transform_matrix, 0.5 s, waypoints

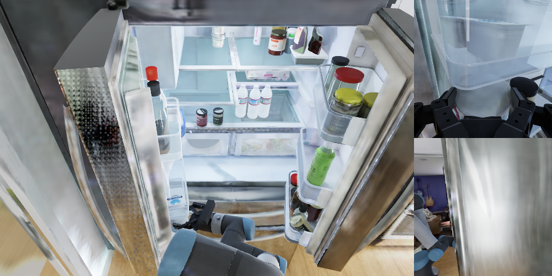R 349 254 182, 35 90 -26, 94 -35 5, 75. Camera -268 146 1106, 77 0 -64, 0 -100 0
matrix: 0.043 0.935 0.352 0.349 0.259 -0.350 0.900 0.254 0.965 0.052 -0.258 0.182; gripper: 0.075

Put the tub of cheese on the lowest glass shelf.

matrix: 0.040 0.935 0.354 0.371 0.270 -0.351 0.897 0.156 0.962 0.059 -0.266 0.190; gripper: 0.035
